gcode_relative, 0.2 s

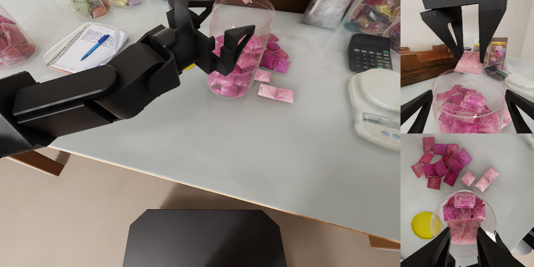R 571 -63 228, 10 -26 -96, -93 -38 0, 32. L 543 -24 183, 65 -76 10, -76 -65 0, 97. Base. Camera 216 24 357, 49 0 -87, 0 -100 1

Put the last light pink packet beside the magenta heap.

T1 G91 G1 X5.2 Y-6.7 Z2.3 A3.2 B-0.6 C-4.4 S21.4
T2 G91 G1 X1.5 Y1.3 Z0.0 A-0.1 B0.1 C-0.2 S95.1
M100 (base) 0.0 0.0 0.1
